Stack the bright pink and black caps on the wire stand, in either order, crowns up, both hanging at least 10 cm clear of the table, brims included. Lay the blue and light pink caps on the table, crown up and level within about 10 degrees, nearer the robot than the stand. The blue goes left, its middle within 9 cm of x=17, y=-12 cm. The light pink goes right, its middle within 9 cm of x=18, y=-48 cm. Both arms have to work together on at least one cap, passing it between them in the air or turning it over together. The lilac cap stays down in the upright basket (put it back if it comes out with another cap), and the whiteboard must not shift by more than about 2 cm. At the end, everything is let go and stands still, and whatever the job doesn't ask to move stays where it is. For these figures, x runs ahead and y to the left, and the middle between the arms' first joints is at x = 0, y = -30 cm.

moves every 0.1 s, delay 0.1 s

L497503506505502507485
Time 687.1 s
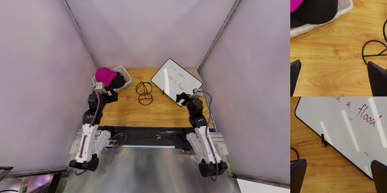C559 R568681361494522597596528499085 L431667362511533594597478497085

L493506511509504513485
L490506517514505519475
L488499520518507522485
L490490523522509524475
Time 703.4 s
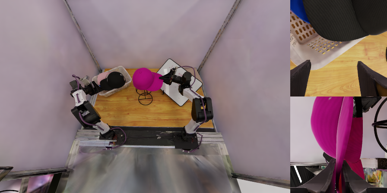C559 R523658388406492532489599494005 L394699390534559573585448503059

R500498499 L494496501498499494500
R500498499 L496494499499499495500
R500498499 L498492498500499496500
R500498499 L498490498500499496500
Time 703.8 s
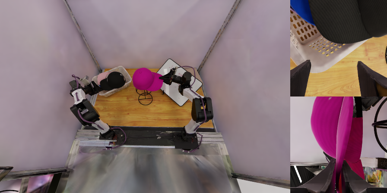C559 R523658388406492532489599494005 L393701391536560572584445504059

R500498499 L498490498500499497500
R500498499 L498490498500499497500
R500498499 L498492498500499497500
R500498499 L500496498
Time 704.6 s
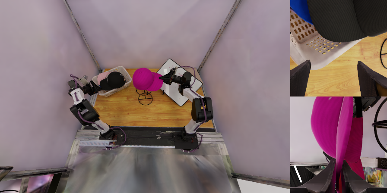C559 R523658388406492532489599494005 L392698390537559572582442505059

R500498499
R500498499
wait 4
R499515498503501499496 L499504504503503503505
R499530496504502499496 L499508507505507505505
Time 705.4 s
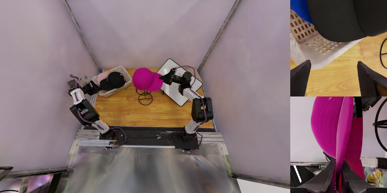C559 R523658387406492532489599495005 L392698390537559572582442505060

R498536495505502499496 L499510509506508506500
R498544496506502498496 L504513515506507505500
R497546498508503498496 L509514521505505505500
R497542501506503498496 L509512519504504504500
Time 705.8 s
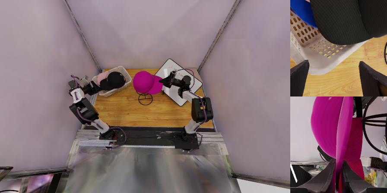C559 R523665384406491532490600499005 L391701393539558572583444500063

R497544502503502498496 L514515519502503502500
R497540503503502499496 L513519518
R498543503503501499496 L513521519
R498548503 L514523520
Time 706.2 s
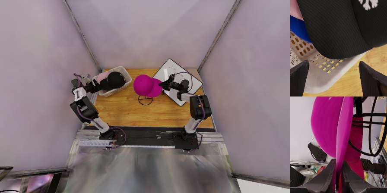C559 R523676384406491534491600502005 L394703399540555573584445495063

R498536502 L510520514
R498522501 L505515507499499502500
R498512500502501500521 L502511503499498503460
R498509500502501500521 L502510501499498503460
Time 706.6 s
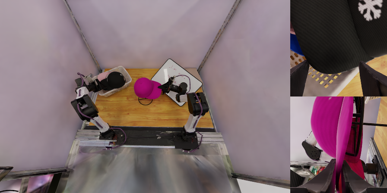C559 R523683384406491534492600502006 L397706403542555573583444494058

R499511500500501500540 L505498501501501496460
R499513500498500499527 L508485501504505489474
R513513497497500499520 L511472502506508482479
R528509494 L514461503509510478493
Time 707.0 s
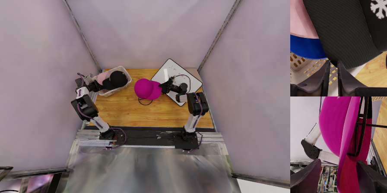C559 R523684384406490534491599505048 L398705403544552573581442493004

R527505493 L512467501507508482500
R533498491504501496500 L516466499507509480500
R531493486508501492500 L519465499507510478500
R526489482514502488495 L521460501508511475500
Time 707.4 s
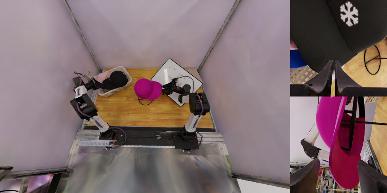C559 R531686383407492537493600505050 L401697405557539572569430483000

R522485483519504485495 L521456503509511474500
R515488485520504483493 L517450502509509481500
R511497487517504482500 L514447499506507487500
R509505491510503487500 L511460496503505493500
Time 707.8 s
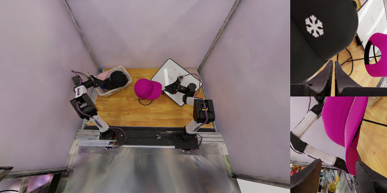C559 R536680379408496540507596526044 L405686406568521570551418475000

R508506492508504488500 L517456492505502495500
R506504494508505489500 L526454488506501495500
R506500493509505489500 L531454485506501494500
R504494492511506489500 L537456484507501494500
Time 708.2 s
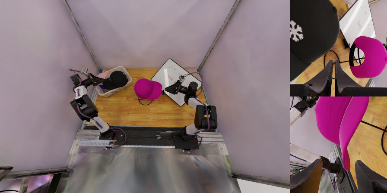C559 R537680377410502543519591537043 L408677405569515570545415473000

R502493492512506490500 L539461484507500493500
R500493493512506490500 L541467483507498492500
R498492492512505490500 L541466484508497492500
R495492491512505490500 L539463487509495492500
